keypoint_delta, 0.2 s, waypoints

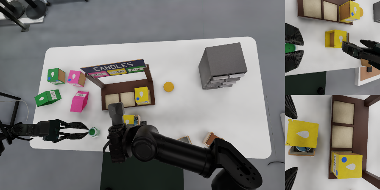R -171 771 65, -4 93 36, 99 0 13, 95. L -368 733 30, 67 74 2, 3 0 -100, 12. Camera 861, -15 96 24, 99 15 0

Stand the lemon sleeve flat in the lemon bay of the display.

R487499492505499513507501491 L499501499502499497502498506
